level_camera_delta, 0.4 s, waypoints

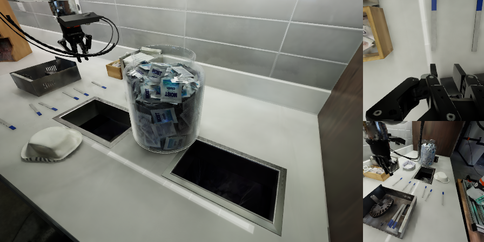R -433 277 797, 4 100 3, -61 5 -79, 28. Camera 395, 2 61 79, 100 -3 0

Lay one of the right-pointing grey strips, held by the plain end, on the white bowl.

R513518504497497505499
